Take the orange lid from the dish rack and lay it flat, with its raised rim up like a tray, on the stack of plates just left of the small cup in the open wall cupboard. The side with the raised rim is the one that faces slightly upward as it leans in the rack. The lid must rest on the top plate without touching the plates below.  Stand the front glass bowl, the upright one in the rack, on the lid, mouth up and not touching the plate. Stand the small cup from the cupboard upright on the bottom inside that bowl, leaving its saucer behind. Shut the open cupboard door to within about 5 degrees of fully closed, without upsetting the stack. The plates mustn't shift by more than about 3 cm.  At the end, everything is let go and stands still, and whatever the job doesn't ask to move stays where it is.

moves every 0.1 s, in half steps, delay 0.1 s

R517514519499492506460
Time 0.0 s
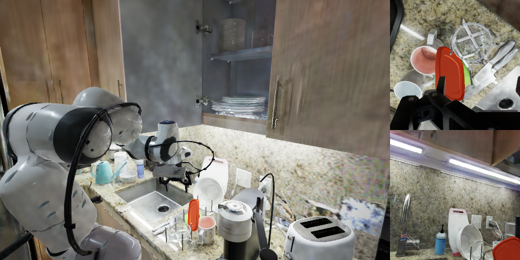C514 R482628460507598517401504517088e439527344

R537528537500484512460
R552540554499478518461
R565546569500474521472
R571548579498472520482
R569548582499472518492
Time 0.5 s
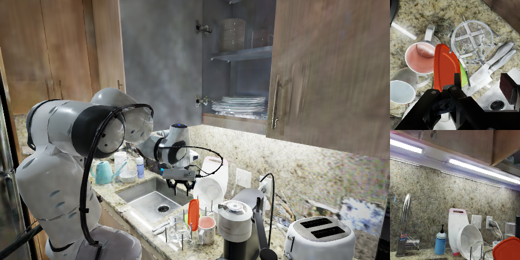C514 R489634465496598517400495506045e444527354

R567548586499470518500
R566548583498470520500
R561542575496472519500
R548530561497478514500
R541524553498480512500
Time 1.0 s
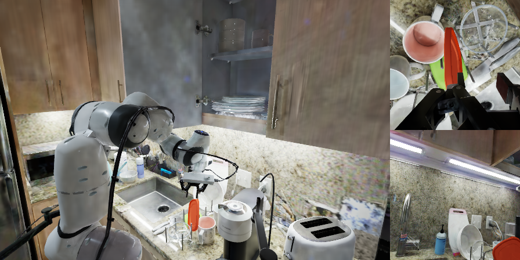C514 R500643477484598515402485491046e451529374

R536518546499482513500
R533512539499482513500
R533510535500484512500
R529508530499488511500
R525506525500490509500
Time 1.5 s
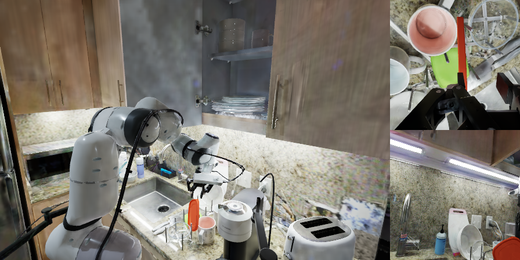C514 R505647483477597512404479484046e455533385

R521504523500490509500
R518504521501490507500
R518502521502490508500
R517502519502492508500
R513498514501492507500
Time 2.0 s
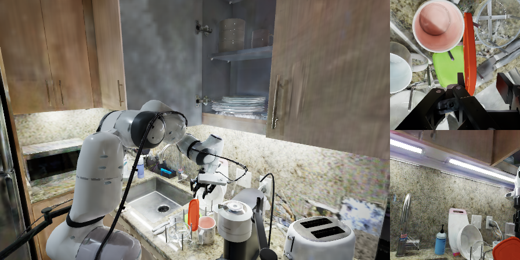C514 R507649485475596511405477480046e457536390

R509496512502494505500
R506494510502496505500
R502492508502496505500
R503492506502496505500
R503492506502496505500
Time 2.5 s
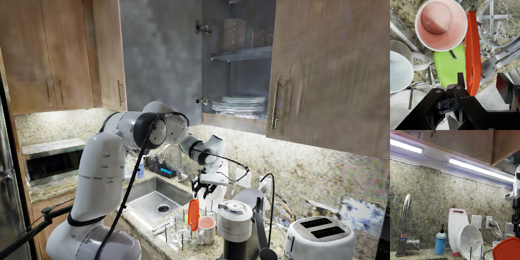C514 R508649486473596510405476479046e459537392

R504494505
R503498504
hold
hold
hold
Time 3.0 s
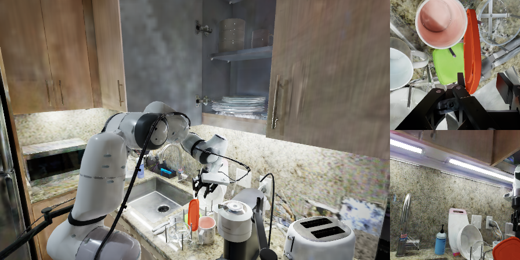C514 R509649487471595511406474478046e459538393

hold
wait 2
R492516502
R488530505501500498500
R485540506
R487544507502498497500
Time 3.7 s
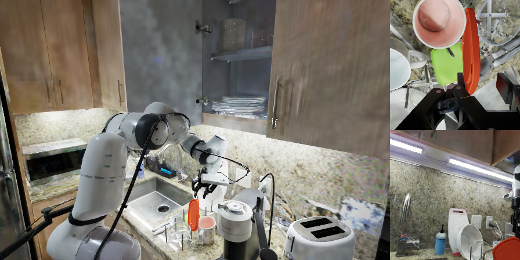C514 R507650487470595510406473477046e459538394

R493538505
R495532502
R497526501503500495500
R497524501503502495500
R497524501503502495500
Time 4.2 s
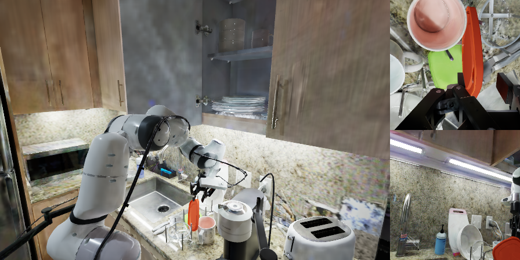C514 R505656488470595509407473476046e460540396

R496524500503502495500
R496524500
R497520501
R498514499
R500510500
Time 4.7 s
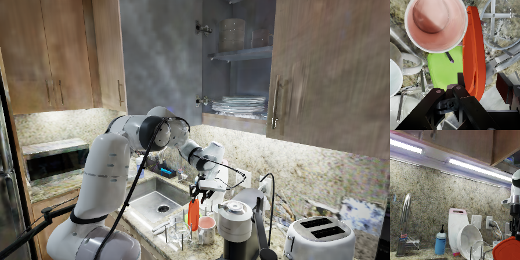C514 R505659489470595509407473476046e460540397

R500506500
R500506500
R501506498
R499504497
R497502496
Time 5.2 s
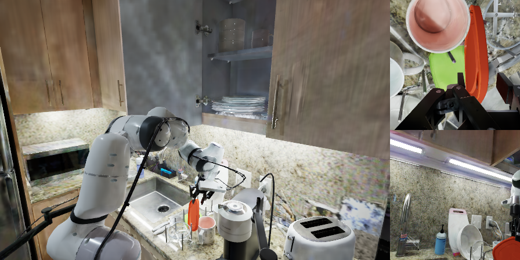C514 R505660489472595510406475477046e460541397

R497498496
R497494496
R499492497
R499492497
R499496497
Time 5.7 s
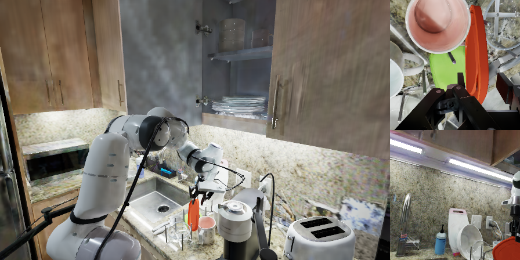C514 R505660489473596511406476477046e459540397

hold
hold
hold
hold
hold
R502500501500500500460
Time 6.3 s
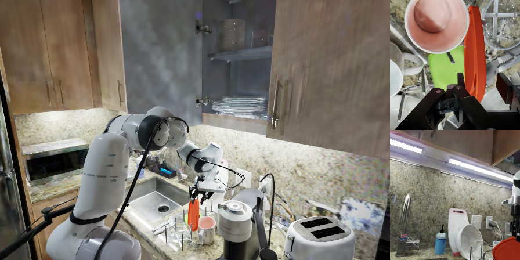C514 R504660488472596511406476477046e459540396

R502500501500500500460
R502500501500500500460
R502500501500500500468
R502500501500500500478
R502500501500500500486
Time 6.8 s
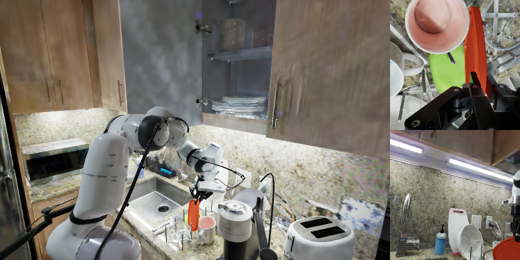C514 R505660488473596511406476477013e459539396

R501500503500500500487
R501500503500500500487
R513454501505500503490
R525408500510502503490
R533366494519506506490
R537338484529510509490
R520340468531520515490
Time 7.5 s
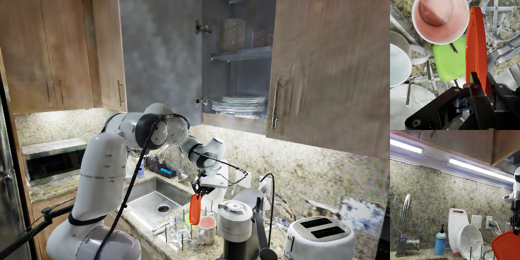C514 R508650490472595517405477477012e458537392

R500354452529530518490
R473380439525538521490
R454400435520542522490
R448412434517546523490
R448416437517550523490
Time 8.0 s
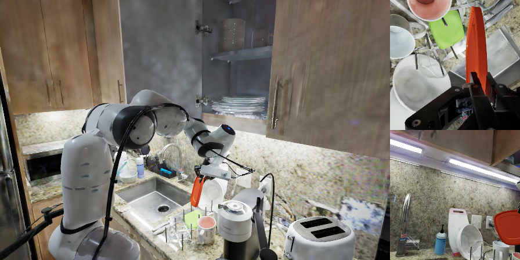C514 R510624484469586540405470491012e454529372

R450418438517552523490
R451416436515554522490
R454414435516554520490
R455412438516554520490
R458412440518552521490
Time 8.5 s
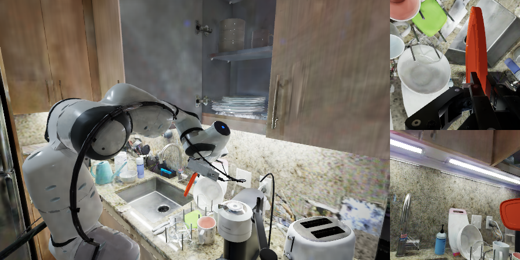C514 R503607474473575561412455517012e444527348

R461412443518552521490
R467412445516552520490
R471412449516554520490
R476410452516554520490
R480410454515554522490
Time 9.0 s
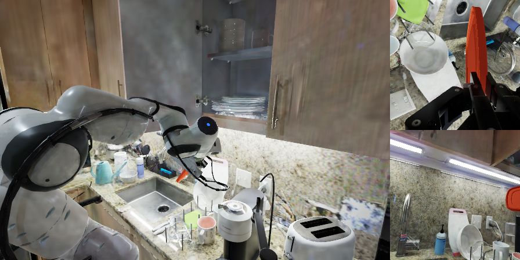C514 R498592467483564575426442533012e433531330

R485408457515552522490
R490408460516552520490
R496408463516554520490
R498408467516554520490
R503408470515554522490
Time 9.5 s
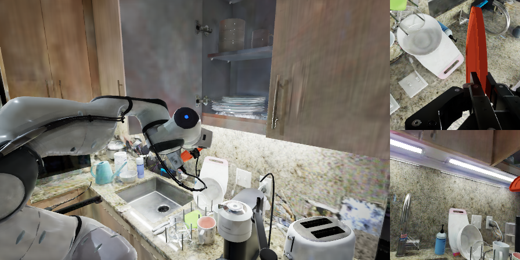C514 R496572460502552585449427546012e418539318

R508406473515554522490
R512406475515554522490
R513406477515554522490
R514402480515554522490
R516398484515554522490
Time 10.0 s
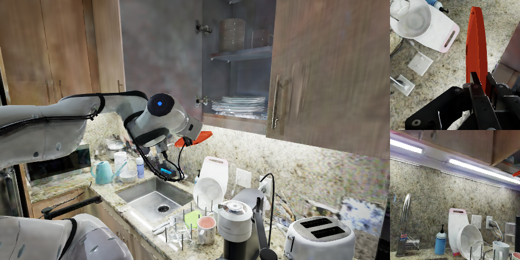C514 R497554455521544587475416548012e403546317

R518396485515554522490
R519398486513554521490
R521398487513554521490
R522400489513554521490
R529396498513554521490
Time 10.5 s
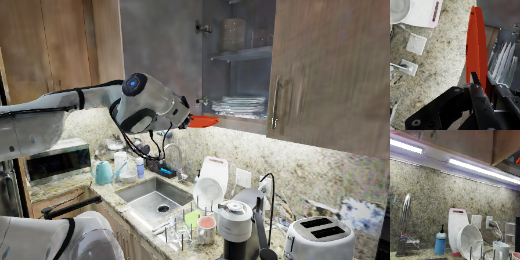C514 R499534452543536583500408540012e390550327

R534392505515552522490
R549384527517548519490
R563380547516544516490
R583390577515532511490
R599398597513520505490
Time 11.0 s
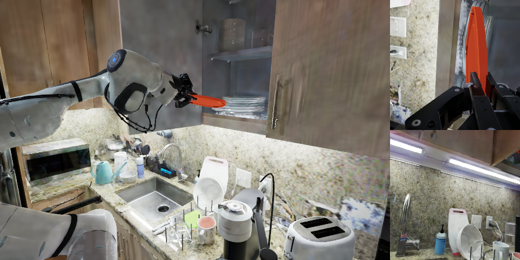C514 R505512453561530574516405525012e385549343

R613404614513512498490
R592432593510506499490
R592432598511504497490
R565450573507504499490
R541464553
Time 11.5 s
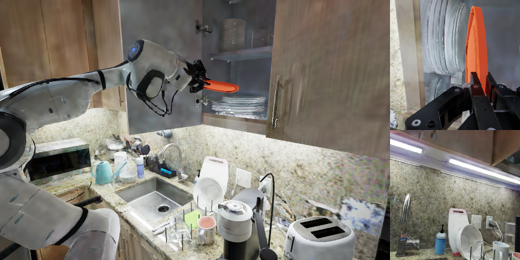C514 R518501466564523573515403518012e395539355

R524478534
R512486523
R508490518
R509494517
R510496515
